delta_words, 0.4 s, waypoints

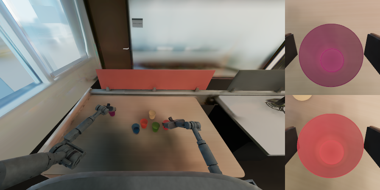R 244 801 564, -21 77 61, 95 0 33, 85. L -351 797 738, 2 76 64, 100 0 -4, 88. Base. Camera 886, 0 62 78, 100 0 0

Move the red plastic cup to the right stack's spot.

R left 1 up 2 tipaway 0 close 13 L right 6 up 20 near 15 tipaway 0
